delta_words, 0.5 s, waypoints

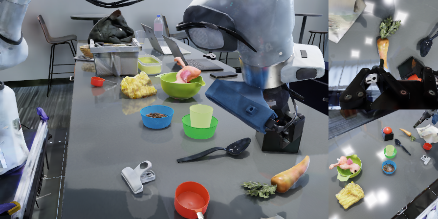R 235 282 550, 30 90 32, -51 -14 85, 60. Camera 435, 0 38 93, 100 -1 0

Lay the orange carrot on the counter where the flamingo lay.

R left 10 up 2 away 5 tipleft 1 open 1
